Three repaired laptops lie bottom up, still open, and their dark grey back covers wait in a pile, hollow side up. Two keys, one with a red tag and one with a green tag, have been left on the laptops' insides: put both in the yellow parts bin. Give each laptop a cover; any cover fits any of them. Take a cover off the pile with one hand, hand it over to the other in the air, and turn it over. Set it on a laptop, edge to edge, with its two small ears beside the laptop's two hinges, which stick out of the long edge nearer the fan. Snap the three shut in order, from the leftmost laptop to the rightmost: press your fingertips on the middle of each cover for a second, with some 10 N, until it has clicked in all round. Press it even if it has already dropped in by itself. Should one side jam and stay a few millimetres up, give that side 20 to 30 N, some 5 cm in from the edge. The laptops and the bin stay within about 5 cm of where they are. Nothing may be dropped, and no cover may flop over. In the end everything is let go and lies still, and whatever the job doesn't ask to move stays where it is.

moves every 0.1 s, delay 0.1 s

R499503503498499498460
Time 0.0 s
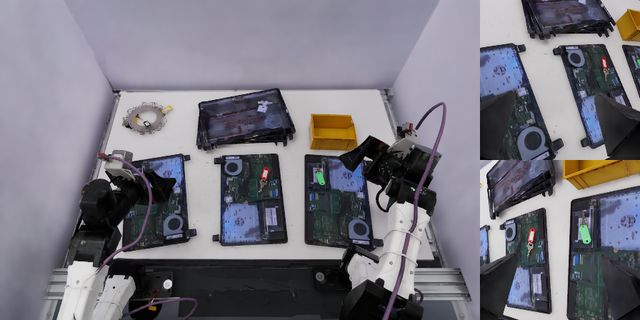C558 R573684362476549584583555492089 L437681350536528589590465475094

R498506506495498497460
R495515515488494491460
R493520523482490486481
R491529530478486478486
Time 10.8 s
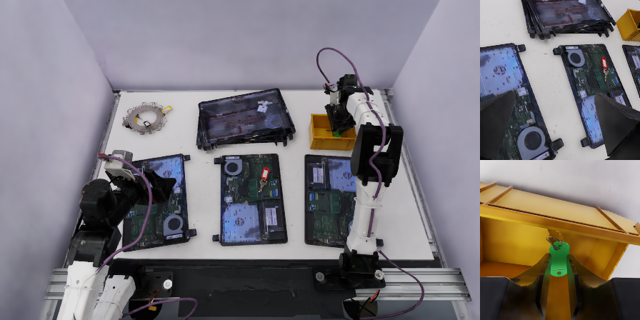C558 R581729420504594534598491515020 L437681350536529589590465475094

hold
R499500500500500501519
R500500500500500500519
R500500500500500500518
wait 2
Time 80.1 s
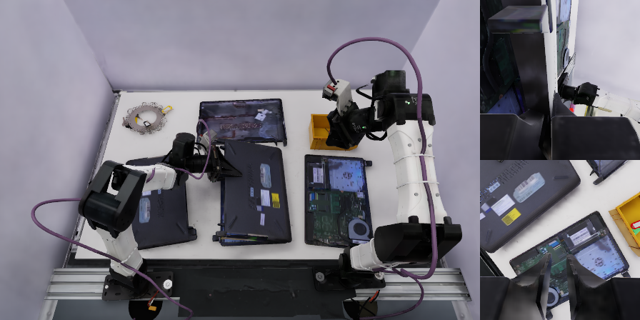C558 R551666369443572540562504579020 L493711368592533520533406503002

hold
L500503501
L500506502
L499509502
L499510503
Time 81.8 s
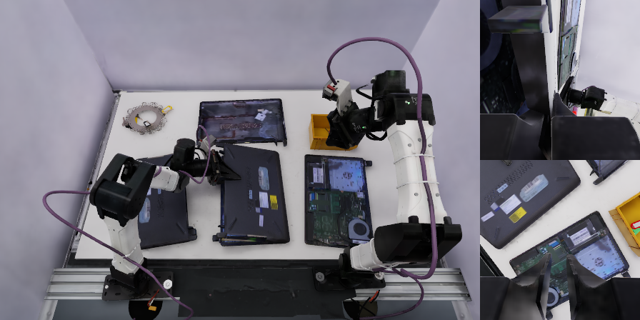C558 R551666369443572540562504579020 L492719370592532521532405503002

hold
hold
hold
R500499500500500500480 L500500500500501500540
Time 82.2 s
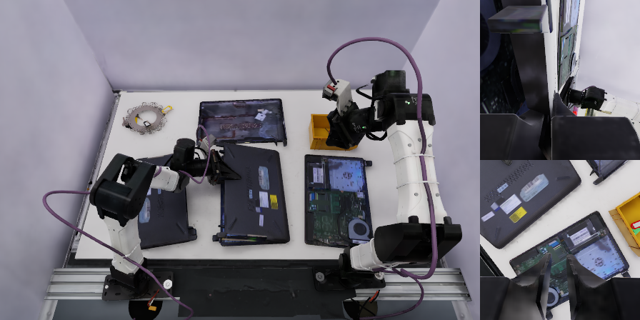C558 R551666369443572540562504579020 L492719370592532521532405503002

R500499500500500500480 L500500500500501500540
R500499500500500500489 L500500500500500500540
L500500501500500500540
L500501502500499500540
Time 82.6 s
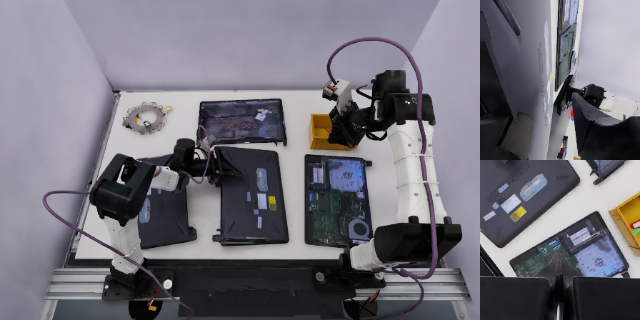C558 R551665369443572541562504579000 L492719370593531520532405503068

L500501502500499500538
L500501502500499500516
L500501501500499500509
hold
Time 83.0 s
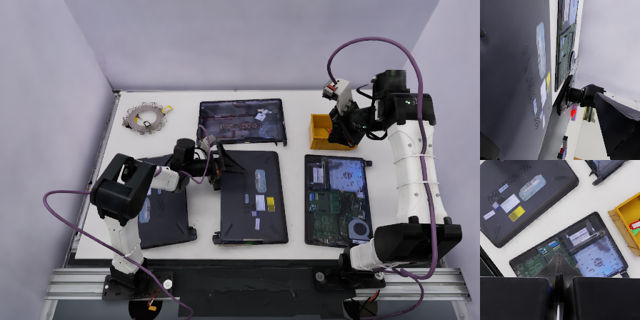C558 R551665369443572541562504579000 L492719370593531520531405503094

hold
hold
L499503500499499501500
L499505500
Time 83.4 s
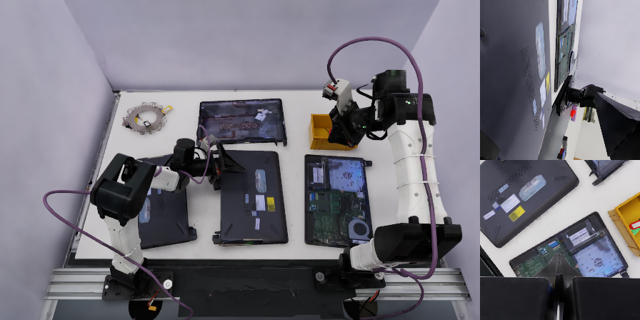C558 R551665369443572541562504579000 L492719370593531520531405503094

L498506500498499502500
L498508499497499502500
L498507499497499502500
L498507499497499503500
L494506499498499504500
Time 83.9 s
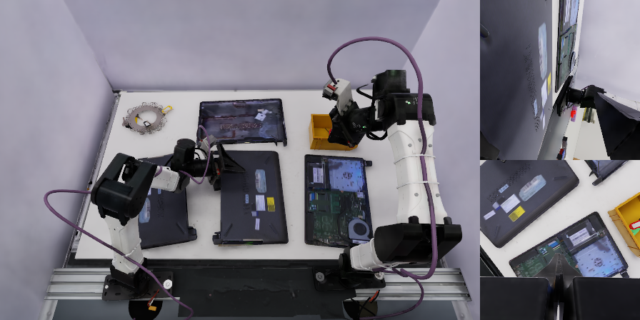C558 R551665369443572541562504579000 L492720370593532521532405503094

L490505500498499506500
L483504502498499509500
L478501504499500511500
L473497505501500513500
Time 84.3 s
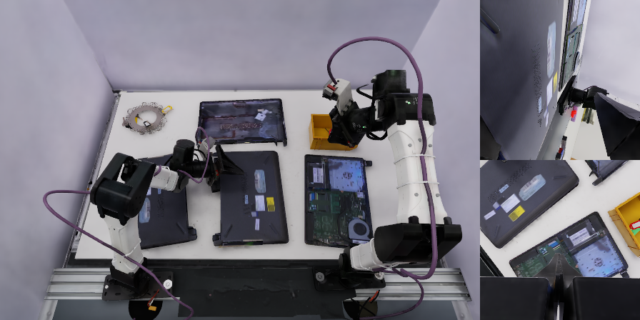C558 R551665369443572541562504579000 L488722371590538520537408507094

L470496506501500513500
L467494505502501512500
L466491504503502511500
L470473500509506510500
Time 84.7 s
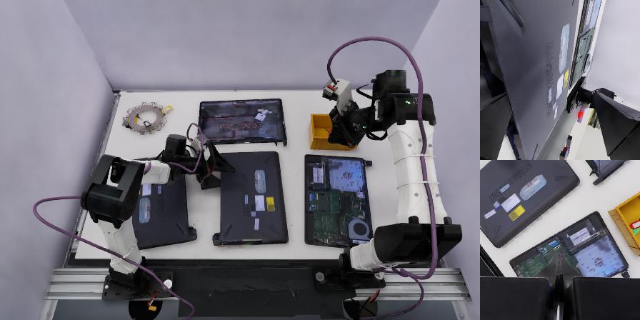C558 R551665369443572541562504579000 L479723373586546521545411508094

L475455497514509508500
L483441503524516509500
L488438510531521509500
R495504502499500499500 L496456523535526512500
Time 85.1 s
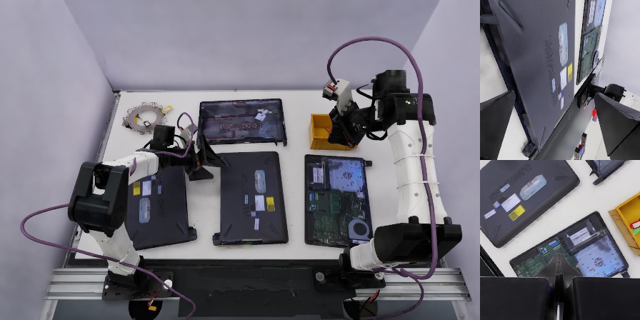C558 R551665369443572541562504579000 L473710377584548523552416487094

R490508503497500499500 L502478528534529514500
R476519507492501496500 L507497533533530515500
R463529512488501493500 L511513534532531516500
R450541515485502490500 L512520531532532517500
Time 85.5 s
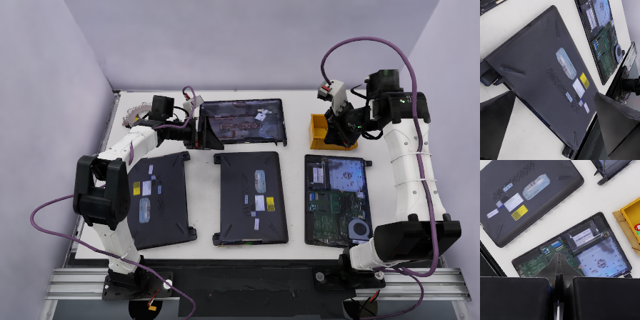C558 R545669369444575534559507581000 L474704392584550522553435446094

R445548516484505488500 L515518531534533517500
R443549512487508486500 L516516531536533516500
R442549507490509485500 L515518531536533516500
R442549501494510484500 L515523528535534516500
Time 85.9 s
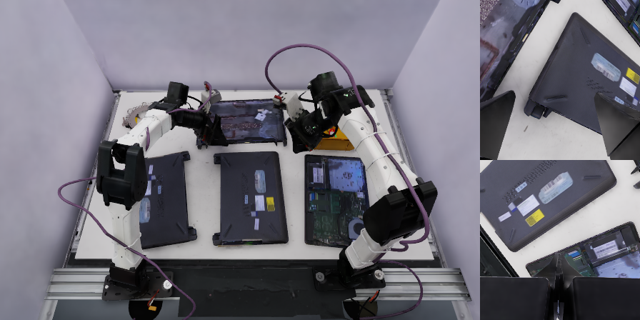C558 R522686370455588516557514581000 L479710407582556515537471412094

R443551497496510484500 L516526526534535516500
R445554491498510484500 L515529520531532514500
R448556486500510485500 L513530515527529513500
R454553484502510486500 L508526504517521509500
